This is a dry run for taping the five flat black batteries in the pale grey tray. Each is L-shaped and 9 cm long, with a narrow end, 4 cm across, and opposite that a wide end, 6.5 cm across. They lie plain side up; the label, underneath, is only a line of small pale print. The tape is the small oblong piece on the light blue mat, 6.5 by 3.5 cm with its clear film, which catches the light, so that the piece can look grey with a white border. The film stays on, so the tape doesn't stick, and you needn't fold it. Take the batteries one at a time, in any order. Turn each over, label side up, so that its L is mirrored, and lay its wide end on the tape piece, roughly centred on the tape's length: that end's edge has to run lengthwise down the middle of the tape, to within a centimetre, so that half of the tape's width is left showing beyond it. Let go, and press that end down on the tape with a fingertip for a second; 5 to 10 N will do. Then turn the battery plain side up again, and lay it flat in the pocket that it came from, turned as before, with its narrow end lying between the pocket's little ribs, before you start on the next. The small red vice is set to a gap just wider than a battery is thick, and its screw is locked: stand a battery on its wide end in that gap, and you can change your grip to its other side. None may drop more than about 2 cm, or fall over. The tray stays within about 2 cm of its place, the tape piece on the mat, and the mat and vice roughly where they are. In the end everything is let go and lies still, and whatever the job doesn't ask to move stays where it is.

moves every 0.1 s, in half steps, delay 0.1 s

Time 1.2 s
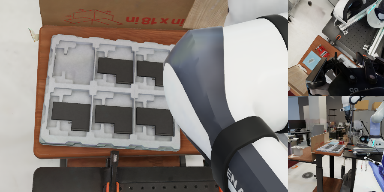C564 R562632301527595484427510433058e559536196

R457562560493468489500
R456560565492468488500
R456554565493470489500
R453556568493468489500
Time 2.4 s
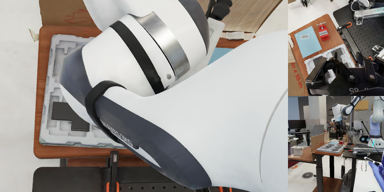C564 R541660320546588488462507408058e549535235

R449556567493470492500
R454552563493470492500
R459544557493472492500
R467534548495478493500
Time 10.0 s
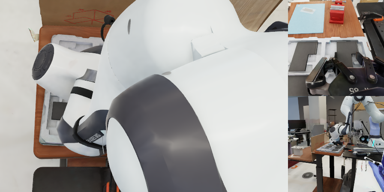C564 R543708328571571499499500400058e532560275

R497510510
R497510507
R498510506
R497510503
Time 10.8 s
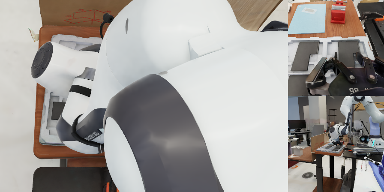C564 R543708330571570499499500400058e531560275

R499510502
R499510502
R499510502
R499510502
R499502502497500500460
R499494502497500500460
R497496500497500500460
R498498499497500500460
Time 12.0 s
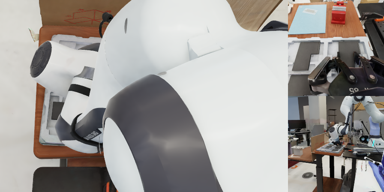C564 R543707330571570500499501400043e532560275

R498476499
R498464499
R501444498498500509490
R504422498498500519490
R514402498500502536490
R526386493500504548490
R547380483501504557490
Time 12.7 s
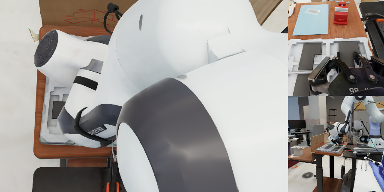C564 R542702333565576500498502400043e535555271

R560380476501502560490
R571390469502502561490
R575404468502500561490
R578422470504500562490
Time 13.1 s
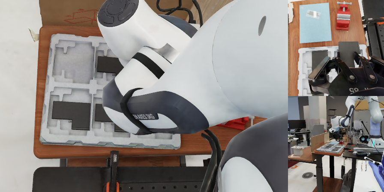C564 R551689335541591499495501400043e548544259

R577438474505500561490
R576454479506500559490
R575468483508500557490
R571478488509498559490
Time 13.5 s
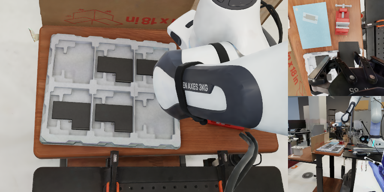C564 R563682335512599499491500400043e556538248

R570484492511498557490
R572484496511498557490
R570484502508498557490
R562486509508498560490
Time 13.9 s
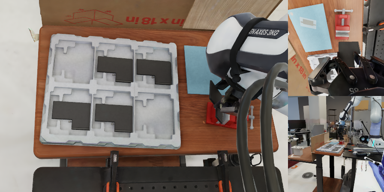C564 R576681333484599503488501401043e561538247

R554488515508498560490
R532490518507496546490
R521490519508496547490
R509488520510496552490
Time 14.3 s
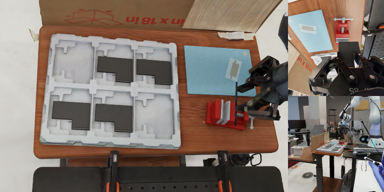C564 R586680333460592505486499401043e569541252

R501484518511498557490
R505484517511500560490
R502484517510500549490
R496484517511500537490
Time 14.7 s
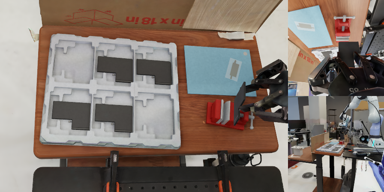C564 R588681333440580506486497401043e576546258

R489482520510498523490
R482476519510496516490
R481476518511496512490
R480480515510498510490
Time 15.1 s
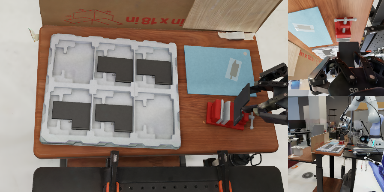C564 R590682334433574506486495401043e580550261

R482488513510498510490
R480494512510498510490
R482496513511498509490
R482498513511498509490
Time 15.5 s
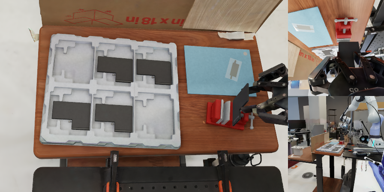C564 R589684334433574506486495401043e581551262

R483494515509498508490
R485494516511500506490
R486494517511500506490
R486490517511500506490
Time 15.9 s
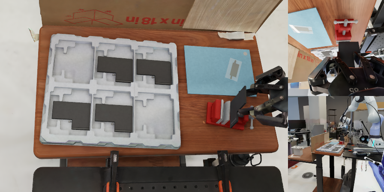C564 R589686333432573506486495401043e581552263

R488488518511500506490
R488484518512500504490
R488482518512500504490
R488482518512500504490
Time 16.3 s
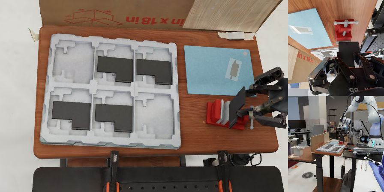C564 R589687333431573506486495401043e582552264

R489482517512500504490
R490484512509500505490
R494486508506500502490
R496490502
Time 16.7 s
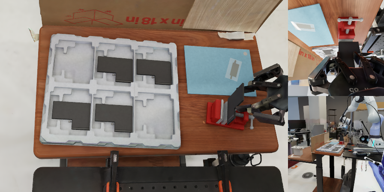C564 R587686335430571508487498401043e581552264

R498490499
R500492497
R498494496
R497496495
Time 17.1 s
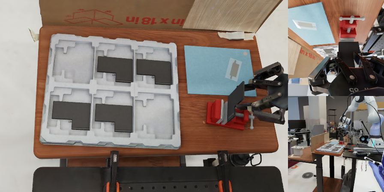C564 R588685336430571509487500401043e582552264

R497498495
R495500493
R495500493
R497500495
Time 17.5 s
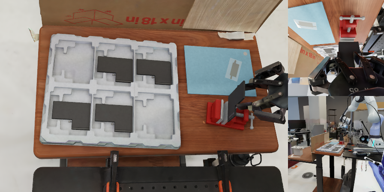C564 R587685336430571509487500401043e582552263

R498500496
hold
hold
hold
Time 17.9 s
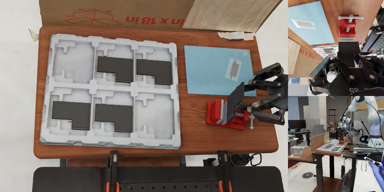C564 R587685335430571509487500401043e581552263

hold
R500502500
R500504500
R500512500
R500520500
R500528500
R502534501
R503538505
R504534508
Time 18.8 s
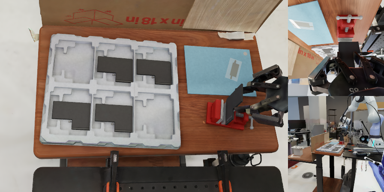C564 R586686334430571509487499401043e582552263

R505536509
R506536512e523520513
R506534512e524520512
R507532511
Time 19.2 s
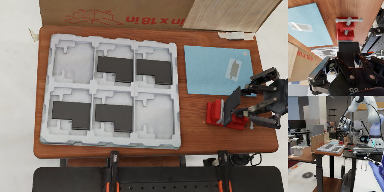C564 R586688334430571509486499401043e583553264

R507530508
R505528507
R505526507
R505522507
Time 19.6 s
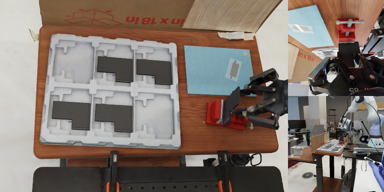C564 R586689335430570510485499401043e584554264

R505520507
R505518507
R505514507
R505508507
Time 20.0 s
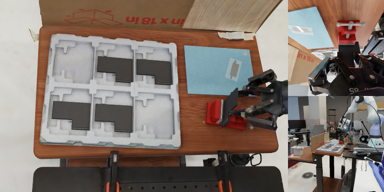C564 R586692335430571509486499401043e585554265

R505502504
R504498501
R503496500
R503496497
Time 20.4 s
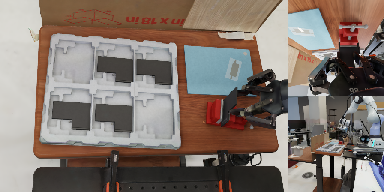C564 R587693336430571509486500401043e585556266

R501496496
R501496496
R501496496
R501496496
R501496496
R501496496
R501496496500500500535
R501496496500500500535
R501496496498500499535
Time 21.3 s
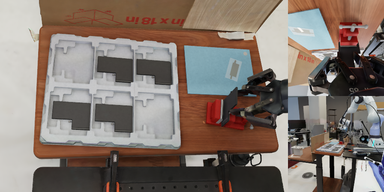C564 R587693336430571509487500401051e585555266

R498496499500500497527
R496496499498500483519
R493498499494500469510
R491500498492502455500
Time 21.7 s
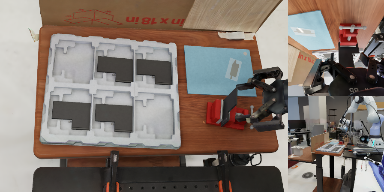C564 R589692336434574509488501401079e583554265

R485496496490502446500
R484494495491502441500
R486492492492504440500
R490494487492504440500
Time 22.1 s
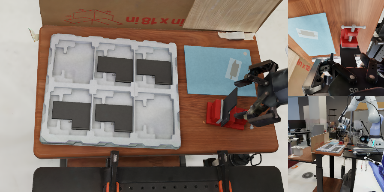C564 R588692337453588505489500401079e576549263

R494498485492506443500
R497500485492506443500
R497502488494506444500
R498502490495506442500
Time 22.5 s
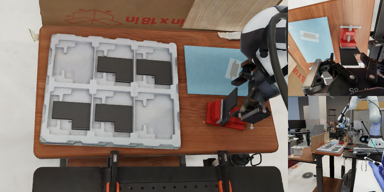C564 R587691337481598501490499401079e566545259

R495500493497506443500
R494500495497506443500
R493500497498506445500
R494500501498506445500
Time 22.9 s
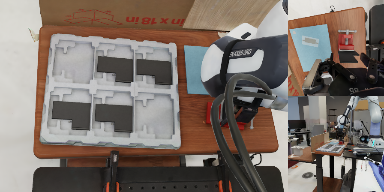C564 R587691336511599496490497401079e559544259

R496500502500506446500
R499504502498506445500
R502506501495506442500
R505506507494506441500e433532541
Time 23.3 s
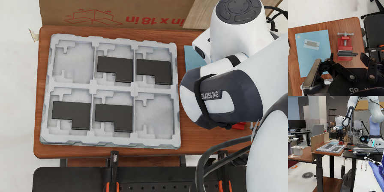C564 R585690334540591495489499401079e550544260

R507506513495506439500e427542549
R508506519496504438500
R507510521496504438500
R505510519496502438500
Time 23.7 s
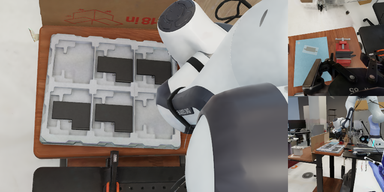C564 R586689333561579491488498401079e542547263

R505512519496502438500
R507510521498502445500
R507510521499502453500
R507508521501500467500
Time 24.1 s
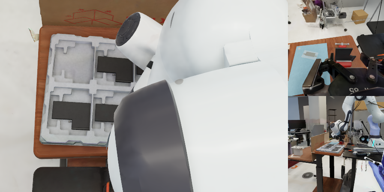C564 R585690333579560488487497401079e532554269

R505506519502500478500
R505502517503500487500
R504498514505502491500
R504496511503502493500
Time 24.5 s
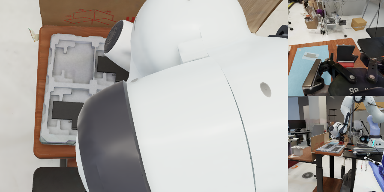C564 R586691335585552488488498401079e527559273

R502498510503502493500
R502500507502500494500
R501502506
hold
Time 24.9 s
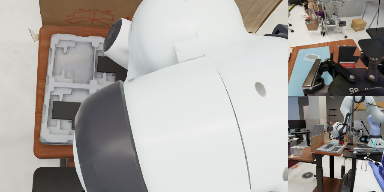C564 R586691336586550488487499401079e526560273

hold
hold
hold
hold
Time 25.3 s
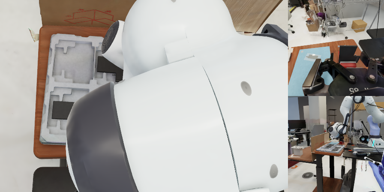C564 R586691336586549489487499401079e525561273

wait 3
R500500497502500501460
R501500496502500501460
R501500496502500501460
R501500496499500502460
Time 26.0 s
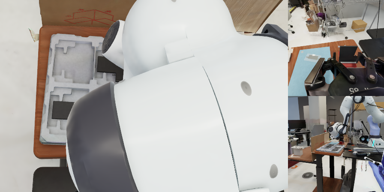C564 R586691336586549489487500401061e525561273

R501500496499500502460
R501500496499500502460
R501500496499500502460
R501500496499500502460
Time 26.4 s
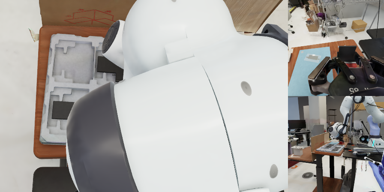C564 R586691336586549489487500401044e525561273

R501496496499500502460
R501490496
R501476496
R500460497
R500446497
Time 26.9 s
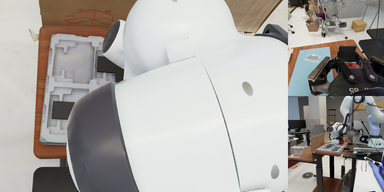C564 R587690336586549489487500401044e526560272

R498434496
R499440494499500507490
R501450496498500512490
R506466499502500527490
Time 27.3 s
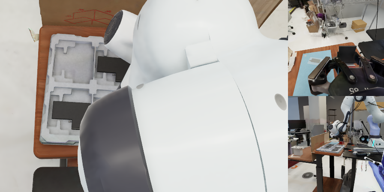C564 R587684337586550489486501401044e528556270

R511480506504502539490
R517492517509502553490
R525498523510504562490
R532500531511506566490
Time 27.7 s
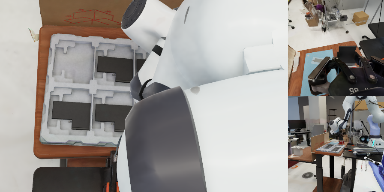C564 R589681339577563490485502401044e535550266

R532500536511506566490
R532500543513504564490
R531502548514502562490
R527504553514502562490
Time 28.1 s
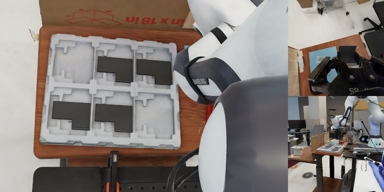C564 R597681344551585492480503402044e548546263

R526504560515502561490
R530508568516502559490
R534514573518500558490
R537528576518500558490
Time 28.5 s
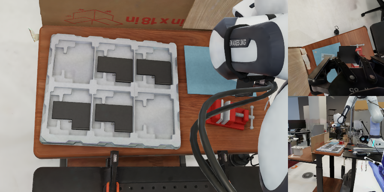C564 R602681349527596495476502403044e557546263

R540546578517500555490
R540566578516500557490
R537580578516502557490
R529586572515502558490
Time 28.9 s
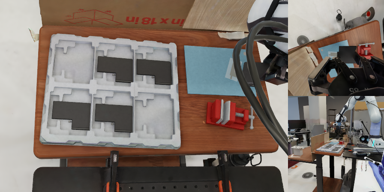C564 R608685355499600503473503404044e567550267

R523584570515502558490
R512564558512500546490
R505554555515500545490
R497548552515500548490
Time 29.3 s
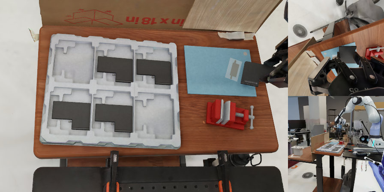C564 R613697360474596508470500405044e581561274

R492534545514500540490
R496532540514502537490
R497532536513502531490
R491524534513500526490
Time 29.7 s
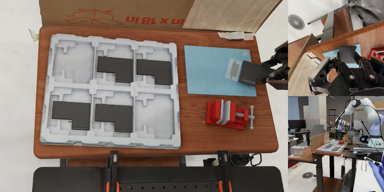C564 R613701362460591511469498405044e588567276

R492524532511500519490
R491522531510500513490
R489518530508500512490
R490520528508500509490
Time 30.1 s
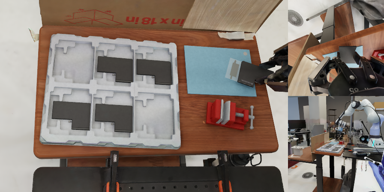C564 R613704362455588513469498405044e591570276

R493522525508500509490
R494520523508500509490
R494518523508500509490
R496514525509500508490
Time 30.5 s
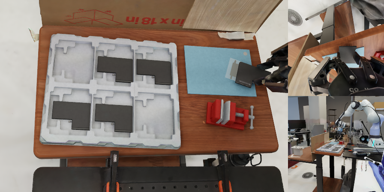C564 R612706363454588512469497405044e592572277

R496510525508500506490
R496508525508500506490
R496508525508502506490
R497508523508502506490
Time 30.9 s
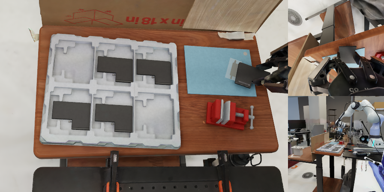C564 R612706363454588513470498405044e592573278

R498508519508500506490
R500506513505500504490
R499504507
hold
